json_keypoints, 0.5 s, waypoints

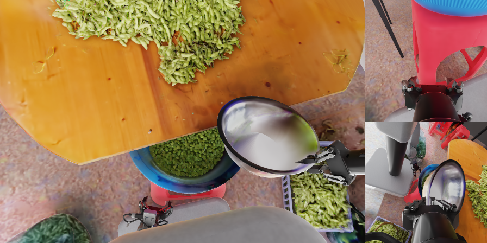R 198 -326 902, 23 48 -85, 89 25 39, 12. L 255 43 325, 57 -23 -79, -38 -93 0, 87. Camera 112 -25 1634, 32 -7 -94, -21 -98 0
{"right": {"points": [170.2, -383.3, 1003.3, 184.1, -330.0, 895.5, 212.6, -321.9, 908.0]}, "left": {"points": [186.6, 70.9, 419.7, 235.1, -6.6, 325.4, 275.5, 92.1, 325.4]}}

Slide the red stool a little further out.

{"right": {"points": [206.8, -413.8, 1005.9, 241.1, -369.8, 899.2, 258.1, -365.0, 908.5]}, "left": {"points": [186.8, 70.9, 419.8, 234.8, -7.2, 325.4, 275.8, 92.6, 325.4]}}
